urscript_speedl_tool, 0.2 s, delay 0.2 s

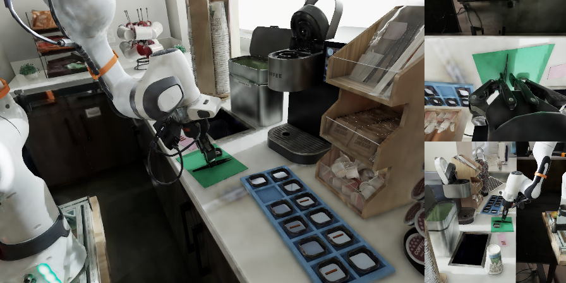R -46 445 679, 23 97 10, -39 -1 92, 24. Camera 468, -4 49 87, 100 9 0

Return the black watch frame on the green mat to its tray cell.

speedl(in_tool([-0.028, 0.031, -0.032, 0.00, 0.13, 0.04]), a=5)
rq_move(94)
